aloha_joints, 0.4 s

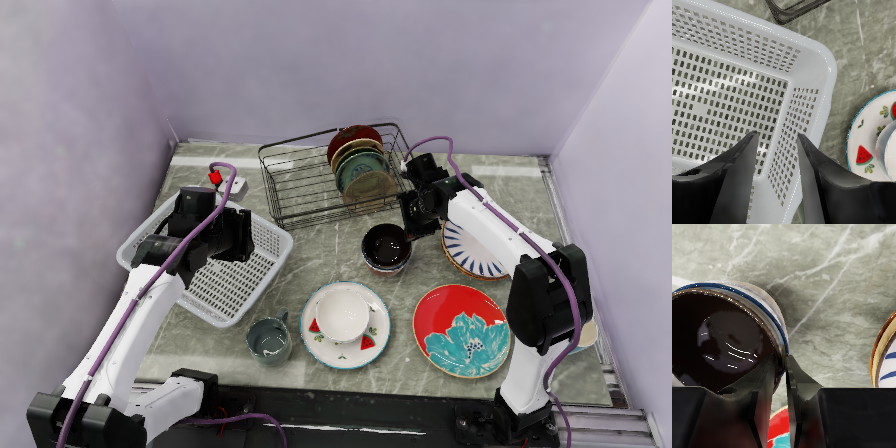R joints 24 110 91 -47 -2 11, 385 -118 107, 36 19 -91, 27 -96 -10, 11. L joints -8 64 58 -40 7 -2, 292 245 191, 67 -21 -71, -19 -97 11, 36. Camera -122 24 903, 55 3 -83, 5 -100 -1
[-0.132, 1.110, 1.011, -0.695, 0.122, -0.031, 0.39, 0.426, 1.913, 1.584, -0.819, -0.028, 0.187, 0.12]

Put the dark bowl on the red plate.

[-0.132, 1.110, 1.011, -0.695, 0.122, -0.031, 0.39, 0.404, 1.911, 1.698, -0.971, -0.116, 0.187, 0.00]
